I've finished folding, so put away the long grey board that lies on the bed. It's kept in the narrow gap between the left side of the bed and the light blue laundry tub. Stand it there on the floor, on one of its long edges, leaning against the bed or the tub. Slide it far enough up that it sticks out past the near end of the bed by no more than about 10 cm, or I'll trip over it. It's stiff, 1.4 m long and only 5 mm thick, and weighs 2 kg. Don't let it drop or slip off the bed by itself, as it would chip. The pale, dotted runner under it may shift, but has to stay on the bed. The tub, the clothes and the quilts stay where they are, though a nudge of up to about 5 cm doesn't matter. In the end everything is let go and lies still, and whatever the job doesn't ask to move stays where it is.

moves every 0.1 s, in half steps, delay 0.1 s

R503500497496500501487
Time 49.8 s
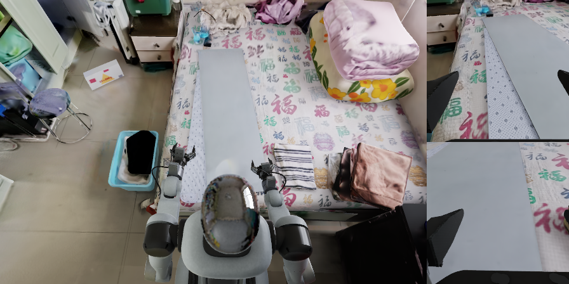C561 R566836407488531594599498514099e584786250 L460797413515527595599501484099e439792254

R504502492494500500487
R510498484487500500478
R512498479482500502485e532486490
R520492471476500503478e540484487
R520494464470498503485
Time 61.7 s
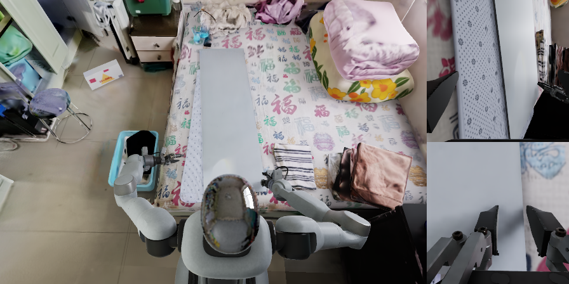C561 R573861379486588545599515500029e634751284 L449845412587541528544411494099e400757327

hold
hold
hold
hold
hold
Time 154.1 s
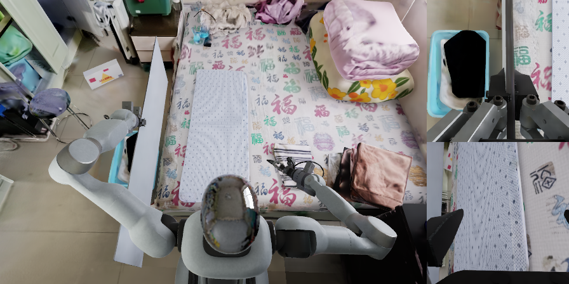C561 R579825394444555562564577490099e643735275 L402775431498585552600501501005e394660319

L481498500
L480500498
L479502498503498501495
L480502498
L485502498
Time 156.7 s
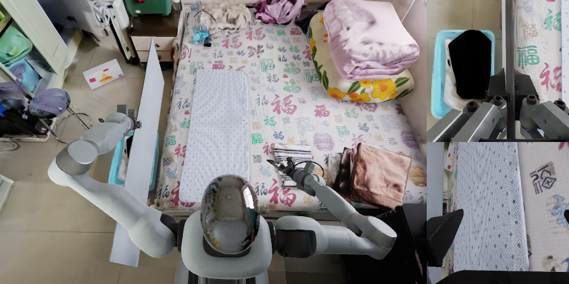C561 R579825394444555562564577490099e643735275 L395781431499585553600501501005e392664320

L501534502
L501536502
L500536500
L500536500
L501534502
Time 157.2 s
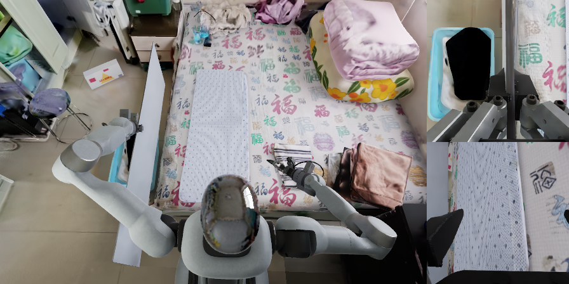C561 R579825394444555562564577490099e643735275 L395789431499585553600501501005e392668323

L503534501
L503536501
L501536502
L500536500
L500536500e493526511
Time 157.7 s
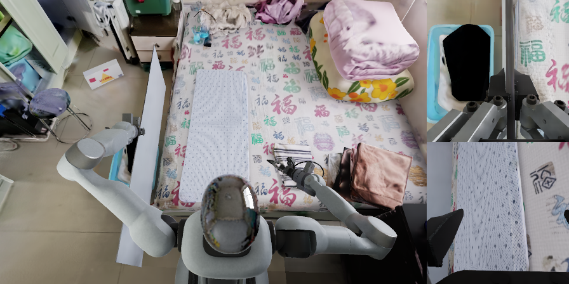C561 R579825394444555562564577490099e643735275 L395798431498585553600501501005e391672327

L503536501e493526511
L503536501
L500536500
L500536500
L502536499
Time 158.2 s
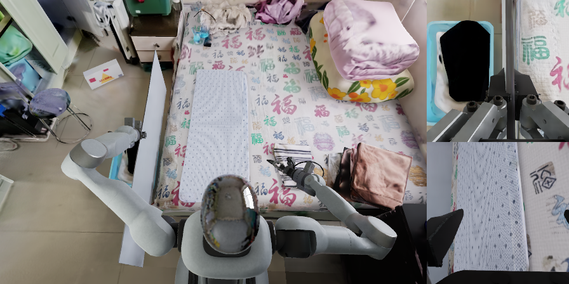C561 R579825394444555562564577490099e643735275 L395806431498585553600501501005e391678330

L504536501
L505538503
L505540503
L504540501
L504542499
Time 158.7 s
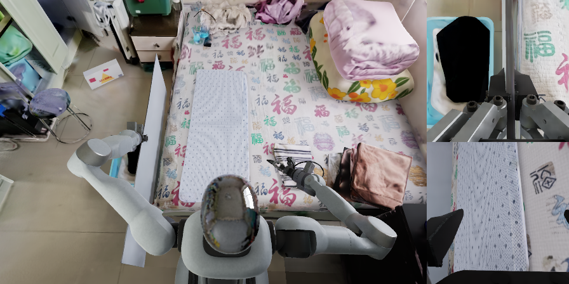C561 R579825394444555562564577490099e643735275 L395815431498585553600501501005e392683334

L504542499
L504544501
L503544501
L503542501
L504542499
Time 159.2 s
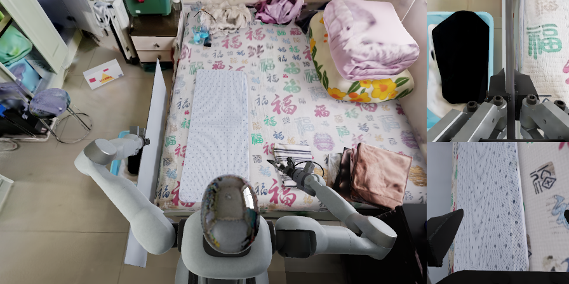C561 R579825394444555562564577490099e643735275 L395826432498584553600502501005e393691338

L504544499
L506546498e501536510
L504544499e500538508
L501544497
L497544497
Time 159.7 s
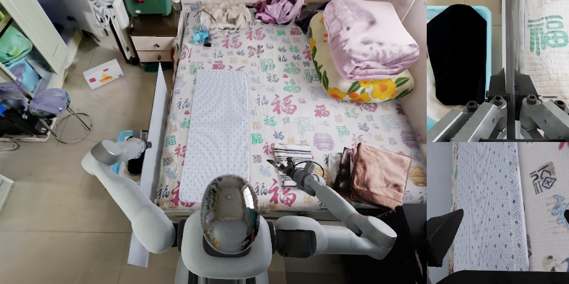C561 R579825394444555562564577490099e643735275 L396835432499585553600501501005e394698341

L499544496
L503544497
L504544499
L502544499
L499544498
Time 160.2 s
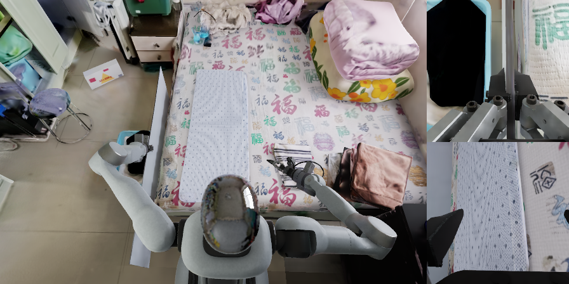C561 R579825394444555562564577490099e643735275 L396846432499585553600501501005e397706343

L497544497
L499544496
L499544496
L499542496
L497540497
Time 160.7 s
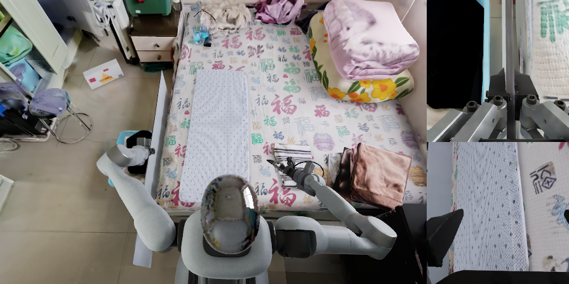C561 R579825394444555562564577490099e643735275 L396856432499585553600501500005e400715346

L497540497
L495540497
L495538497
L494538495
L494536495
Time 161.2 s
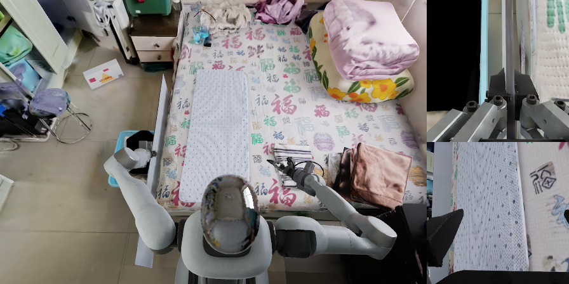C561 R579825394444555562564577490099e643735275 L396865432499585553600501500005e403724347

L494536495
L494538495
L494538495
L492538496
L491536497
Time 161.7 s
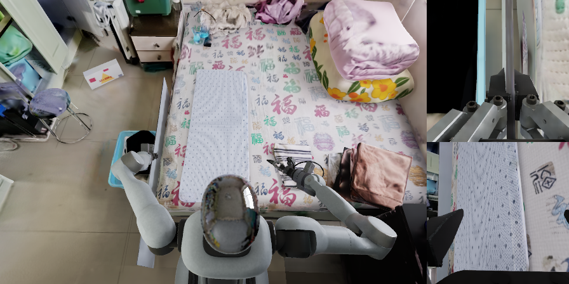C561 R579825394444555562564577490099e643735275 L397874432499584554600501500005e407733347

L490536495
L489534493
L489532493
L489530493
L490520495
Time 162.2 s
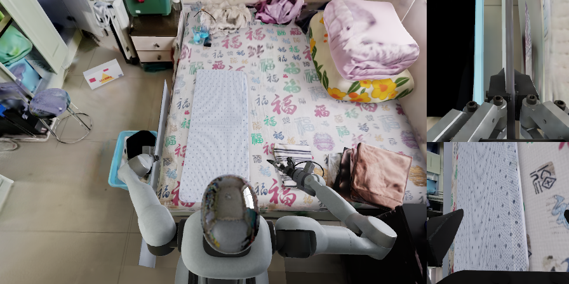C561 R579825394444555562564577490099e643735275 L397881432499584554600501500005e410741346

L490516495
L490516495
L489516493
L491516492
L491518492
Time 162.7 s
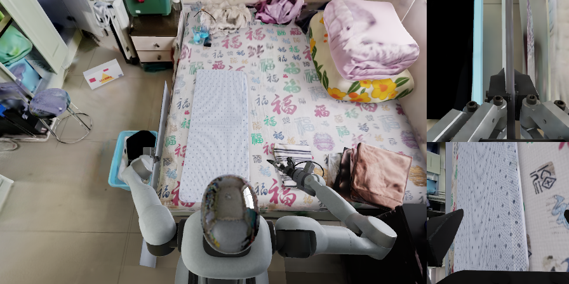C561 R579825394444555562564577490099e643735275 L397884432499584554600501500005e412746345

L491514492
L489512493
L489512493
L491512492
L491508492
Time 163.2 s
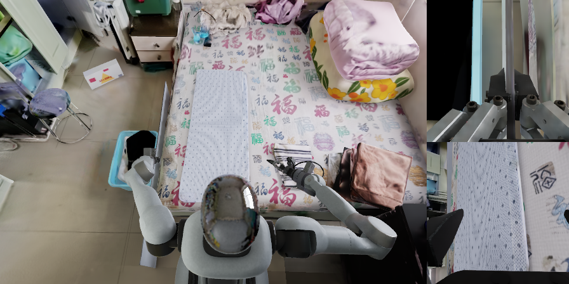C561 R579825394444555562564577490099e643735275 L397886432499584554600501500005e413749344

L491506492
L491504492
L491504492
L491504492
L491504492
L491504492
L492504494
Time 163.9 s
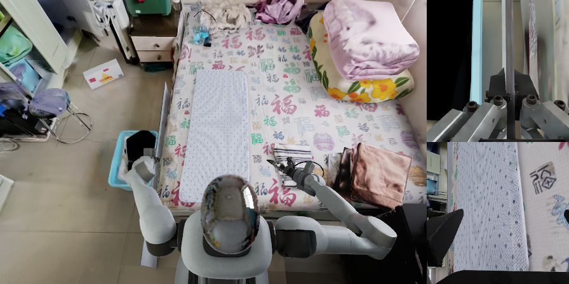C561 R579825394444555562564577490099e643735275 L396886432499584554600501501005e414749344

L492502496
L495500497
L495500497
hold
hold
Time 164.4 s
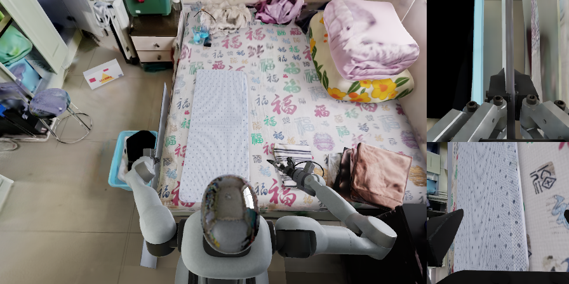C561 R579825394444555562564577490099e643735275 L396887431499585553600501501005e414749344

hold
hold
hold
L502500499500500500514
L502500499500500500509
L501504497500500500507
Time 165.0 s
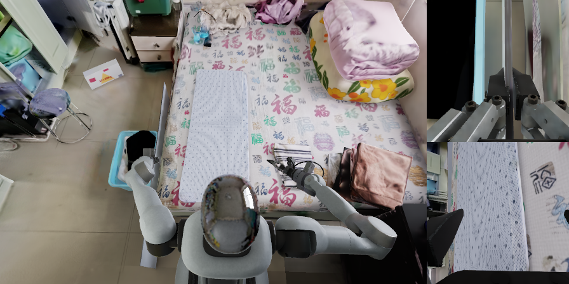C561 R579825394444555562564577490099e643735275 L394883435498583556600502502013e413749344

L511524476493502498500
L512522477493502498500
L510510493
L507506487
L502506480
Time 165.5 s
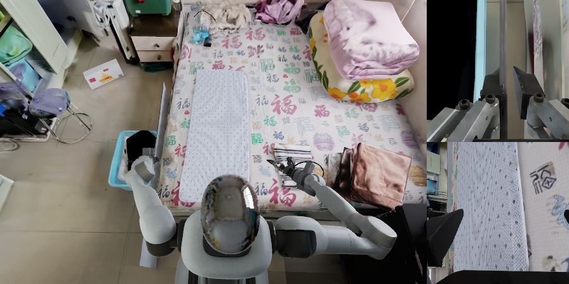C561 R579825394444555562564577490099e643735275 L396886432499584554600501501014e412748343

L498506461
L494504447
L496508428
L501510418
L504510434
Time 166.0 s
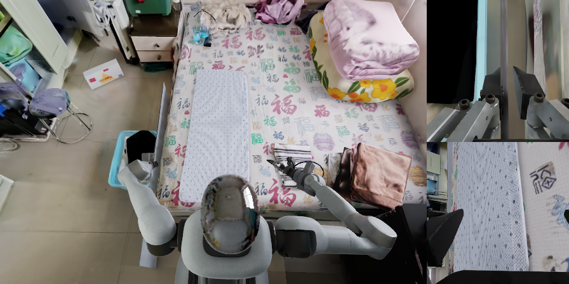C561 R579825394444555562564577490099e643735275 L395886420498584555600501501014e407742343

L502508434
L501504430
L497506423
L499506423
L502504426
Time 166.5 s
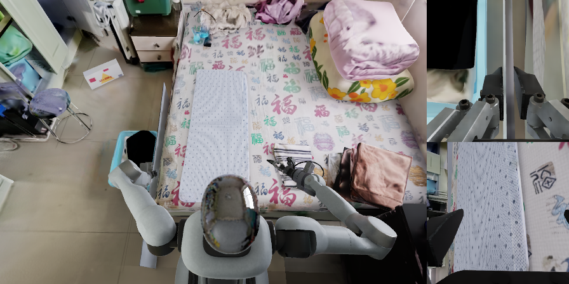C561 R579825394444555562564577490099e643735275 L395887403499584554600501501014e399737340

L498504427e469490476
L499506425e469490474
L499502425
L502504428
L499506425
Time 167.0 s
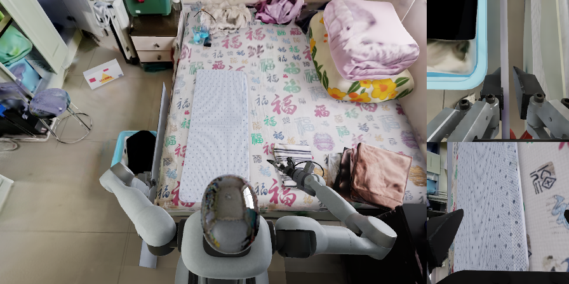C561 R579825394444555562564577490099e643735275 L394887388499584554600501501014e394734335

L497502425
L496504428
L497506425e470500465
L501504422e468502460
L497504425
